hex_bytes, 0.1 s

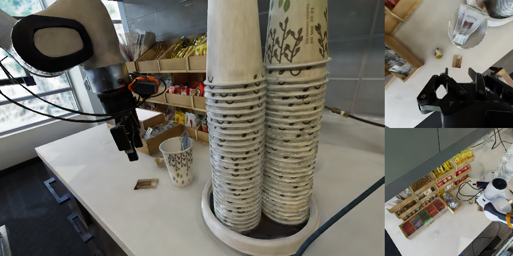R -175 228 434, 7 100 2, 7 2 -100, 66. Camera 331, -4 38 92, 99 11 0

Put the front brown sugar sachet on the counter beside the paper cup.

7C78047257F38C28013F9
